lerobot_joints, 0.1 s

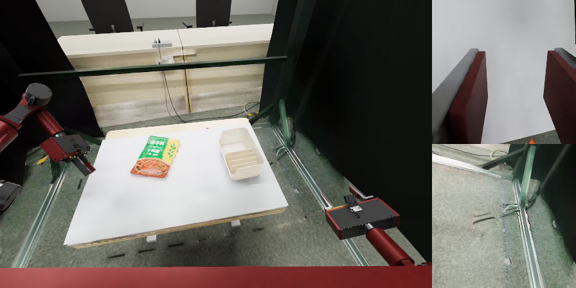R joints 75 -65 -80 -126 18 44 -9, 427 -428 83, 93 -1 -37, 12 -94 32, 92. L joints -141 -62 120 -51 -81 117 56, 521 474 101, -45 -55 -70, -78 -14 61, 26. Torso joints 425. Base. Camera 93 -2 669, 71 0 -71, 0 -100 0
{"right_j1.pos": 75.0, "right_j2.pos": -65.0, "right_j3.pos": -80.3, "right_j4.pos": -126.3, "right_j5.pos": 17.6, "right_j6.pos": 44.2, "right_j7.pos": -9.0, "right_grip.pos": 100, "left_j1.pos": -140.8, "left_j2.pos": -61.9, "left_j3.pos": 120.4, "left_j4.pos": -51.2, "left_j5.pos": -80.9, "left_j6.pos": 117.2, "left_j7.pos": 56.1, "left_grip.pos": 28, "t1.pos": 425.1, "forward.pos": 0.0, "left.pos": 0.0, "turn_left.pos": 0.0}

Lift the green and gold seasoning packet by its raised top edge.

{"right_j1.pos": 75.0, "right_j2.pos": -65.0, "right_j3.pos": -80.3, "right_j4.pos": -126.3, "right_j5.pos": 17.6, "right_j6.pos": 44.2, "right_j7.pos": -9.0, "right_grip.pos": 100, "left_j1.pos": -140.8, "left_j2.pos": -61.9, "left_j3.pos": 120.4, "left_j4.pos": -51.2, "left_j5.pos": -80.9, "left_j6.pos": 117.2, "left_j7.pos": 56.1, "left_grip.pos": 27, "t1.pos": 425.1, "forward.pos": 10.1, "left.pos": 1.6, "turn_left.pos": -1.1}
